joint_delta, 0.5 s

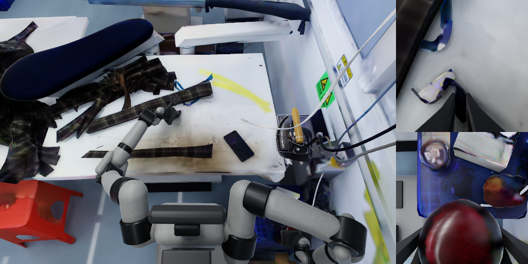R joints -37 111 -116 -105 63 -33 -2, 32 -430 -84, 45 1 -89, 1 -100 -1, 69. L joints -33 32 -29 -95 22 46 -34, 589 91 14, 43 -55 -72, -78 -62 0, 12. Camera -109 -29 1057, 49 1 -87, 1 -100 0

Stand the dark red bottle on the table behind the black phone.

R543508531489502484503459 L493508507477514511502488
